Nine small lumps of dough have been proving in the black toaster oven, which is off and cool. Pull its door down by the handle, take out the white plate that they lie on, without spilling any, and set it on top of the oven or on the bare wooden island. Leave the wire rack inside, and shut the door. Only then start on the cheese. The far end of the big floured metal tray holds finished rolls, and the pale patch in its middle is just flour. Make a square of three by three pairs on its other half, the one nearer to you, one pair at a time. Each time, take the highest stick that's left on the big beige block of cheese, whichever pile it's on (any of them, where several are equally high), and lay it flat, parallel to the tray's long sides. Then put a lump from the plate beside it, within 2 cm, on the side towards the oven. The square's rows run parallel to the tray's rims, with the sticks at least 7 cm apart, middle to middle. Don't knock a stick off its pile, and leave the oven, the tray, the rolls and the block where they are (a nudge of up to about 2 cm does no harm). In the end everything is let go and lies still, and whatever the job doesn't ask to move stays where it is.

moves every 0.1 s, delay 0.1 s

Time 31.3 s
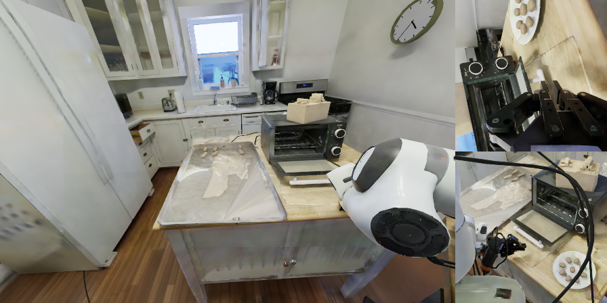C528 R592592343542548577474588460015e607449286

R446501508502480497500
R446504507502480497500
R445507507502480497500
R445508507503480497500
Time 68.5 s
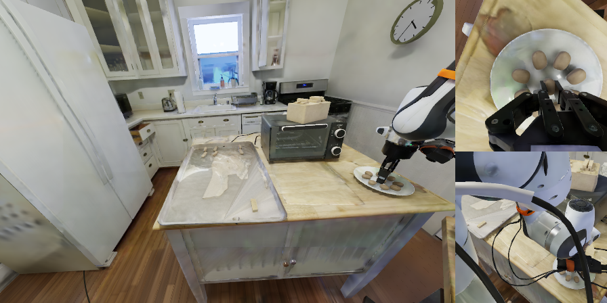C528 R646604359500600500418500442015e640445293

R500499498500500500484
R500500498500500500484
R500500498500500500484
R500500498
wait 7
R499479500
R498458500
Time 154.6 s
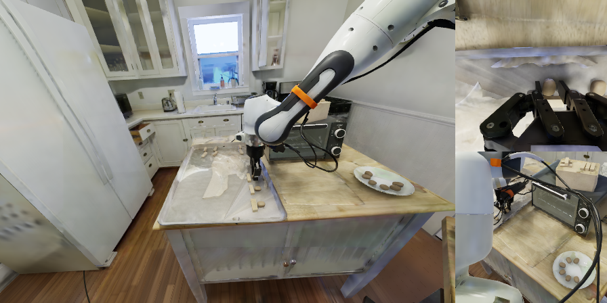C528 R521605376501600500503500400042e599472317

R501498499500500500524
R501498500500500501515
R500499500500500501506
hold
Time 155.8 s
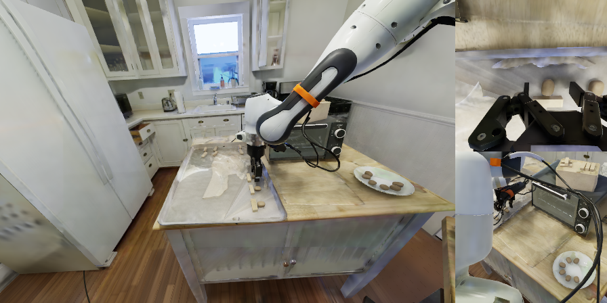C528 R521604375500600501503501400066e601470316

R504458502499498499500
R508450502499497499500
R513448503498495498500
R517449503498494499500
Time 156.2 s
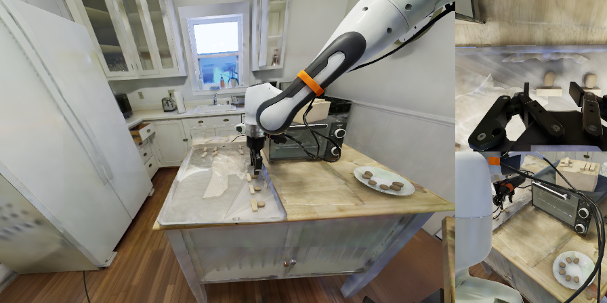C528 R522592378499600503505503400066e604466313

R521453504497493499500
R524457505497493499500
R526459506497493499500
R527460507497493500500
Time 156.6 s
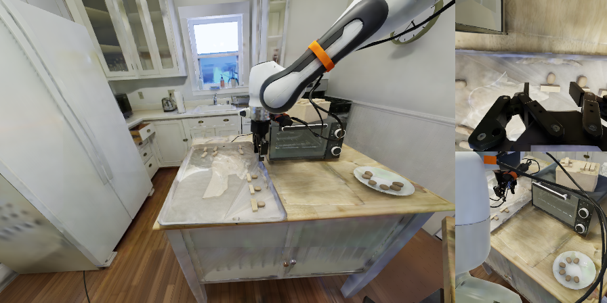C528 R528578382500600503512503401066e609460310

R526460508496492500500
R526460508496492500500
R525460508497492500500
R524460508497492500500
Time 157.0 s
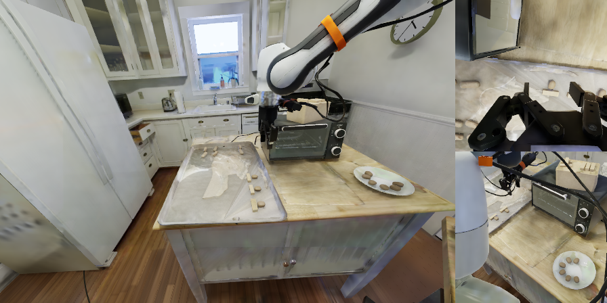C528 R536567387501600503519503402066e614456306

R523459508497492501500
R522458509496492501500
R522458510496493501500
R520457511496493501500
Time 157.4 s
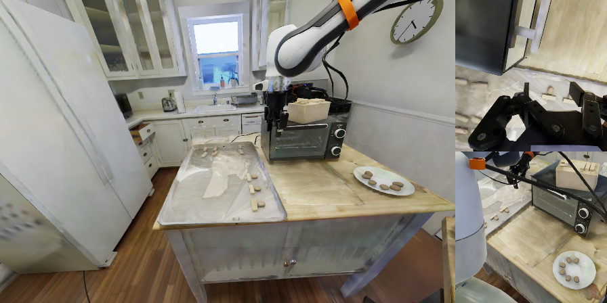C528 R545556391502600503526503403066e618452302

R519458512497492502500
R518458512497492502500
R519458513496492502500
R519459514496492502500
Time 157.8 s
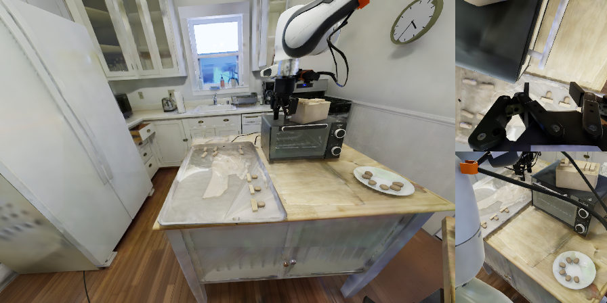C528 R553544396502600503533503405066e621450300

R520460516496492502500
R521462518496492502500
R522465520496492503500
R523468522496492503500
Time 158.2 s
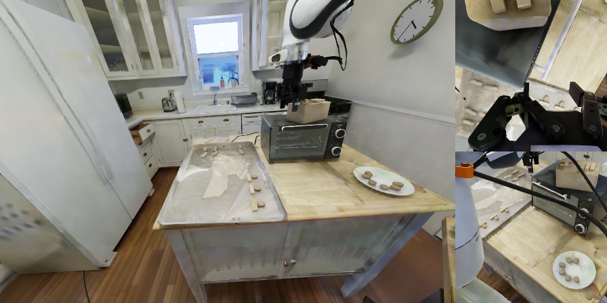C528 R561534401503600503539502408066e624449299

R524472525496492503500
R525474527497492503500
R524479529496492503500
R523483532496491503500
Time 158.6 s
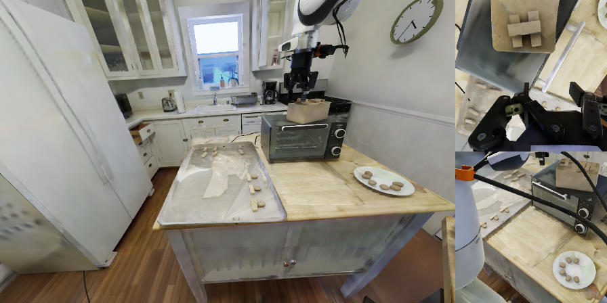C528 R572526409503600504545502411066e626450301

R521489532496492503500
R517493531496493503500
R513496528496494503500
R506498520496495503500
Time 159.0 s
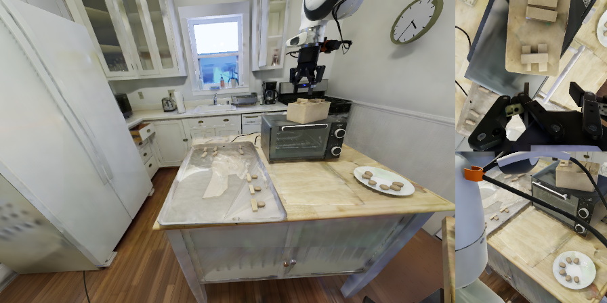C528 R580523417502600503551501414066e627451304

R504499517497496503500
R503499515497497502500
R503499514497498502500
R503499513497498502500
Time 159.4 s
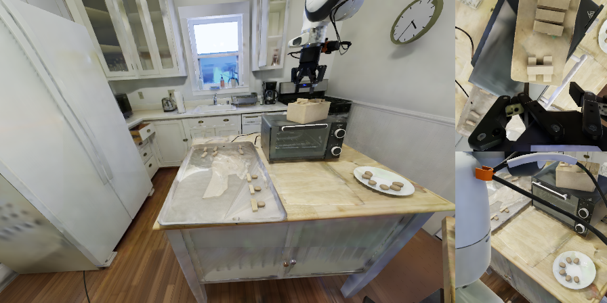C528 R583522420502600502552501415066e628453308

R503499513498498502500
R503500512498498502500
R503500512498499501500
R503500512497499501500
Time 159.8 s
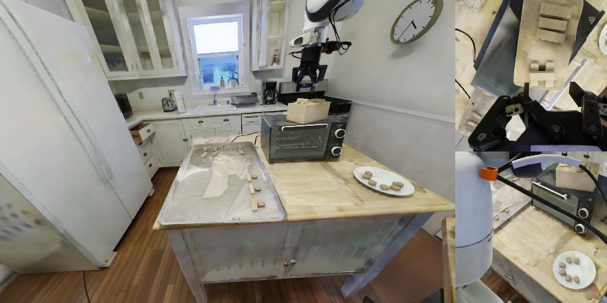C528 R585522423501600502552501415066e628454309

R501500509497498501500
R500500508498498501500
R498501506
R498501505
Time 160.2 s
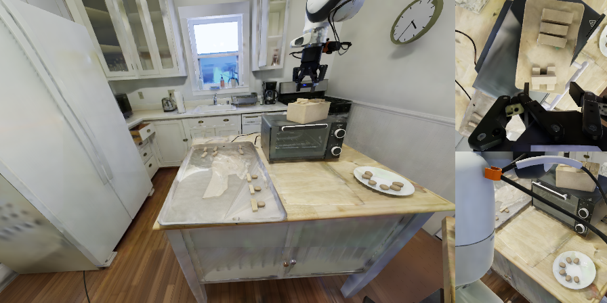C528 R586522424501600502552501415066e628455311

R498500505
R498500505
R498501504
R497501503
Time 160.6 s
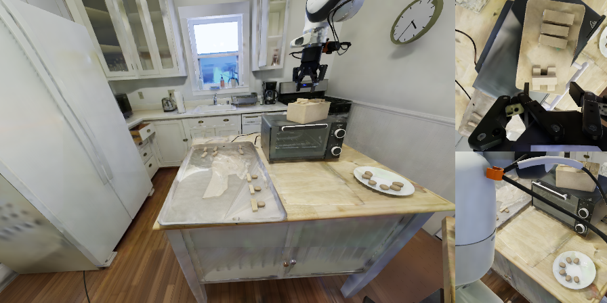C528 R586522425501600501553501415066e628456312

R496501501
R496500500
R497499499
R499498498
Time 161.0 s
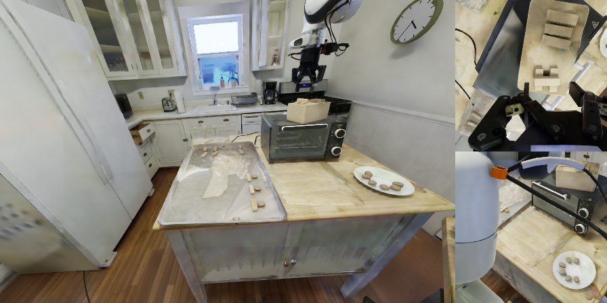C528 R585523426501600501554500416066e628457313

R500499498
R500499498
R500500498
R500500498
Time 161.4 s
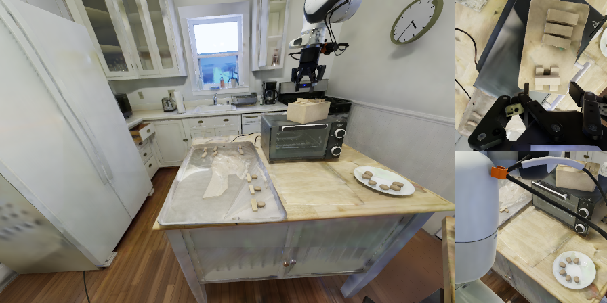C528 R585522426500600500554500416066e628457313

R501500498
R501500498
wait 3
R501507498
R501513497
R501517498
R500518499
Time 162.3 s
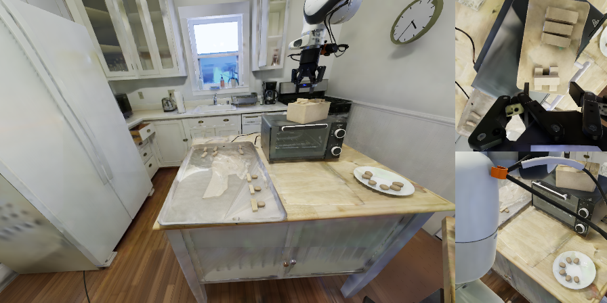C528 R585525425500600499554499416066e628457313

R500515500
R500513501
R500511501
R500511501
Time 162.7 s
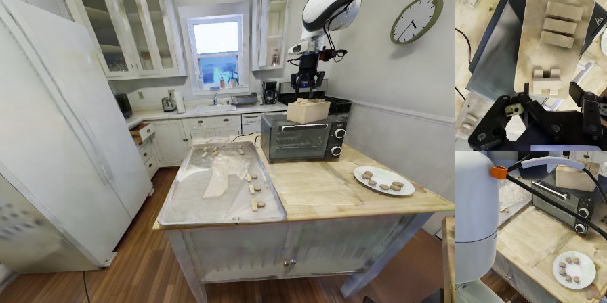C528 R585529424501600499554499416066e628457313

R500510501
R501508501
R501505501
R501502501
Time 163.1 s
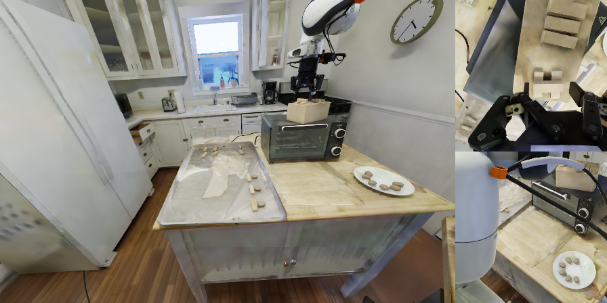C528 R585532424501600499554498416066e628457313

hold
hold
hold
hold
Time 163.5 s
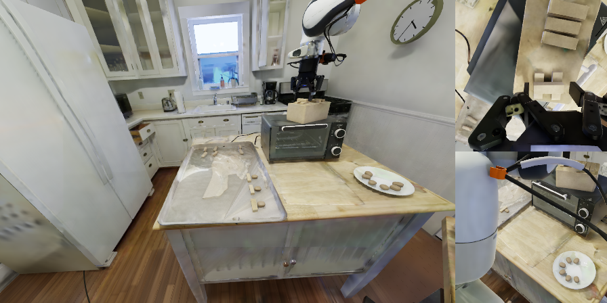C528 R585532425500600500554500416066e628456313

hold
hold
R498500500
R498500500
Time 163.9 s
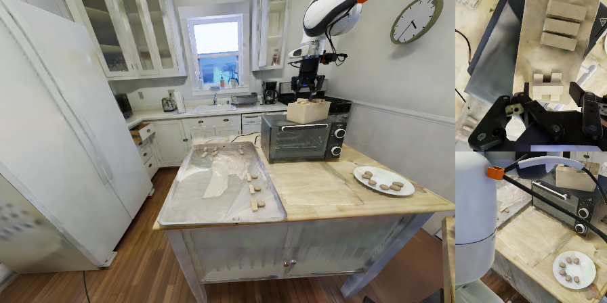C528 R586532424500600501554500416066e628456312

hold
hold
hold
hold
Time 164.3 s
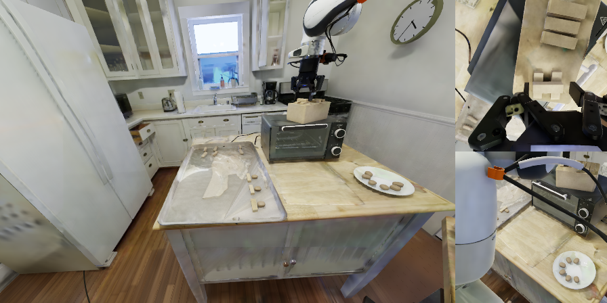C528 R585531424500600501554500416066e628456312

R500500501499501500460
R499500501499501500460
R499500501499501500460
R499500501499500500460
